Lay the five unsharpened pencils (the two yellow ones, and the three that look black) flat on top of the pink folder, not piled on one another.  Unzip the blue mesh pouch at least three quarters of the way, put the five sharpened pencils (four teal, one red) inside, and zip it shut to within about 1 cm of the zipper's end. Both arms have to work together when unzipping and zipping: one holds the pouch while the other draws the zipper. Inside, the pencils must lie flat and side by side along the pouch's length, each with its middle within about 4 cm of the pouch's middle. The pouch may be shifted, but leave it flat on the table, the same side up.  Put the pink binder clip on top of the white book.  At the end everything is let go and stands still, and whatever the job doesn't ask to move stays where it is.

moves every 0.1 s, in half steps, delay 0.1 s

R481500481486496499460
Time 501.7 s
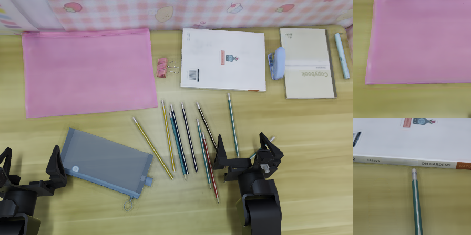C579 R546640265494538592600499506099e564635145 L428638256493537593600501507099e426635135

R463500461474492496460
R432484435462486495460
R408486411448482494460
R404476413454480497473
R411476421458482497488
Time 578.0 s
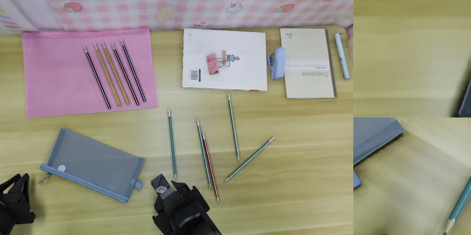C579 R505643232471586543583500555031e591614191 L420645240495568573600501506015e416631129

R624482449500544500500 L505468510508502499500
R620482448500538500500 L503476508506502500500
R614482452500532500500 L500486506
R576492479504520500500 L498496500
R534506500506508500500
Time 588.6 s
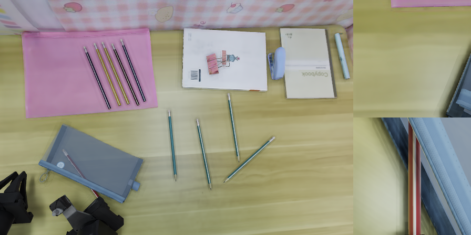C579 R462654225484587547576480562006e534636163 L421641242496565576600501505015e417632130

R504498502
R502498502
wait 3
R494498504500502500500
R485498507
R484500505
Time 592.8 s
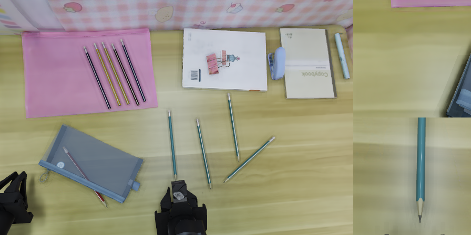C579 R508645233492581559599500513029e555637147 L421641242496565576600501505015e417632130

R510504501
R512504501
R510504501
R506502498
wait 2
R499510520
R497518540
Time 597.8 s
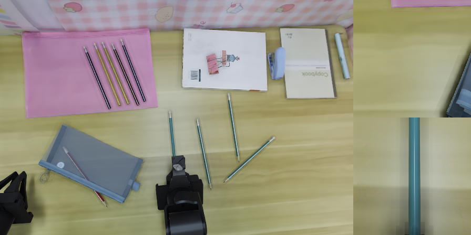C579 R508656243494583556599500511006e554637155 L421641242496565576600501505015e417632130

R482380493512492501500
R451392458520480501500
R427430421520468497500
R414470384510462495500
R418476382508462495500
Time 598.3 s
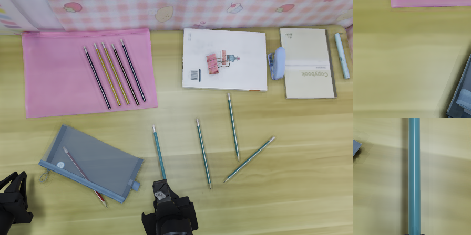C579 R500644230492582557596492525006e554637151 L421641242496565576600501505015e417632130

R420468390510462497500
R424468390510464497500e479494424
R424476392508464497500e474490420
R450476436504482504500e486496467 Le502500500
R477470488505496508500e502504522 Le502500500
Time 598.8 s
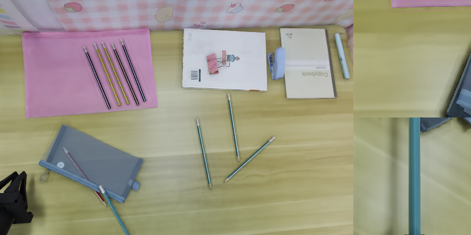C579 R483645200483583554582482554006e552635135 L421641242496565576600501505015e417632130

R495470518510500507500e513508547 Le502500500
R470478474510484499500
R448506476508480497500
R434534501504484500500
R447538536502494500500
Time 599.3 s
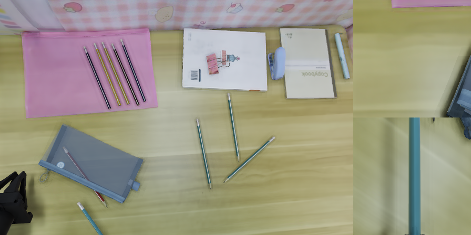C579 R475646195479581554577479561006e551636138 L421641242496565576600501505015e417632130

R460518557506500502500e462506533
R471500564506502504500e468504532
R478494561504502506500
R479484565506502506500
R479482565506502504500
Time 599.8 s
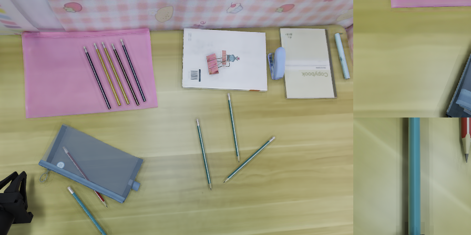C579 R467654205478582553575479563006e544637144 L421641242496565576600501505015e417632130

R475482562506502504500
R475482562506502506500
R475482562506502506500
R477482563506502504500e485496565
R478482559506502506500e489496565
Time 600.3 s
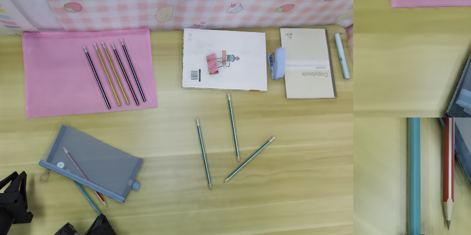C579 R463655216479582553575479562006e540637154 L421641242496565576600501505015e417632130

R480480557510500505500
R486484531506498502500
R487480515
R489480511504500506500
R489480509504500506500
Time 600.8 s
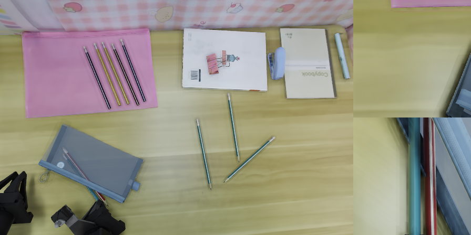C579 R461656223479581554576478562006e538637162 L421641242496565576600501505015e417632130

R489480509504500504500
R489480509504500504500
R491480509504500504500
R496484506
R498488504
R498490502
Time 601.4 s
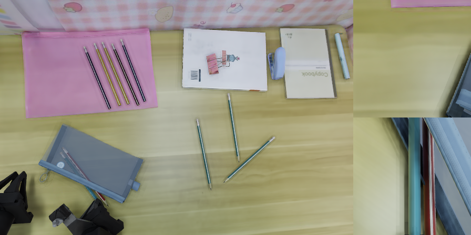C579 R460654224478581555576479562006e538636162 L421641242496565576600501505015e417632130

R498492502
R498494502
hold
hold
hold
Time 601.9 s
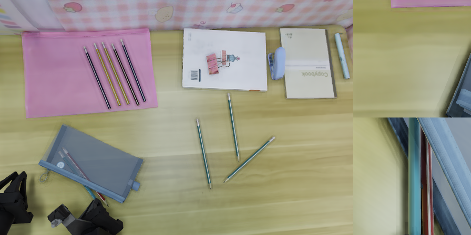C579 R460653225478580555576479561006e537636162 L421641242496565576600501505015e417632130

hold
R500500500500500500514
R500500500500500500508
hold
hold
hold
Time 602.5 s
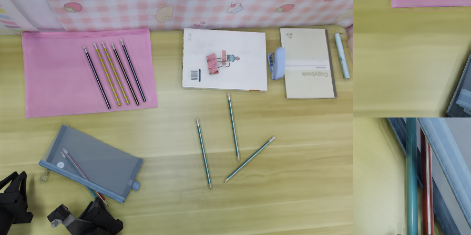C579 R460653225478580555576479561014e538636163 L421641242496565576600501505015e417632130

hold
R506480500
R512458501
R558450506502512506516
R604456509501520510516
R646482506497528510510
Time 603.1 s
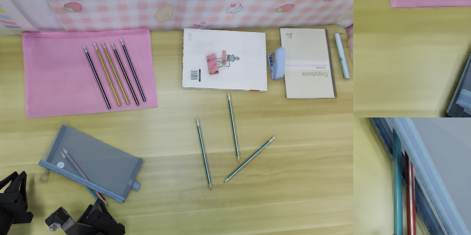C579 R465645225477580556579482559024e540636162 L421641242496565576600501505015e417632130

R664502504495530508500
R658502501495530508500
R658496505498530506500
R656496503497530508500
R660496503498532506500e587476434
